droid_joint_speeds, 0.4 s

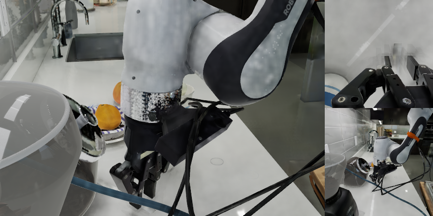R joints -37 15 36 -140 -30 154 60, 506 3 24, 9 -6 -99, 59 81 0, 32. Camera 450 498 413, 4 -91 -41, -100 -4 0

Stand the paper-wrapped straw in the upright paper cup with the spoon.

[0.05, 0.06, -0.07, 0.02, -0.09, 0.03, 0.07, 0.64]
